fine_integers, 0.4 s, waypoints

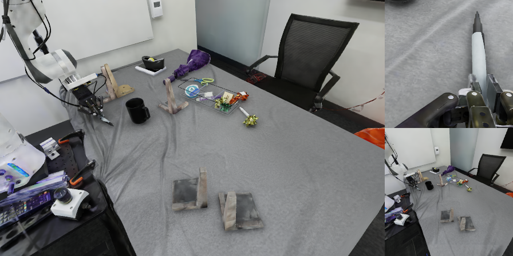R 309 188 26, 18 -68 -71, -97 -26 0, 14. Camera 263 -713 611, 40 62 -68, 81 -59 -6
30913,18831,2608,20138,-15462,8244,1370

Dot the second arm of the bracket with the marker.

30771,18818,2665,20145,-15443,8252,540
